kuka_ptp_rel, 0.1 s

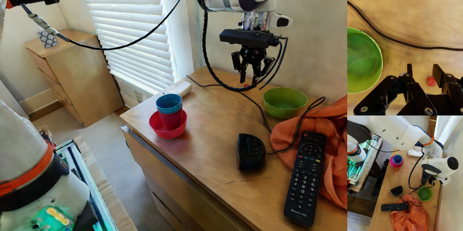R joints -6 37 5 -97 -5 129 -6, 643 -18 62, -12 -2 -99, -12 99 0, 40. Camera 117 -396 435, 39 69 -61, 79 -59 -16

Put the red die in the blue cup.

PTP_REL {A1 0.19, A2 0.47, A3 0.24, A4 -0.71, A5 -0.08, A6 3.57, A7 -0.48}
GRIP(39.6)
